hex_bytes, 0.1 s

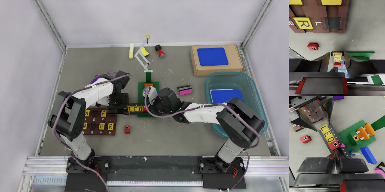R -6 899 434, -70 58 42, 52 0 86, 0. L -125 908 438, 0 100 -1, 1 1 100, 53. Camera 959, -3 87 49, 100 4 0

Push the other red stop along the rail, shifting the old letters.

7EF8008077F47EC800FFF8057FE8008008008006A9
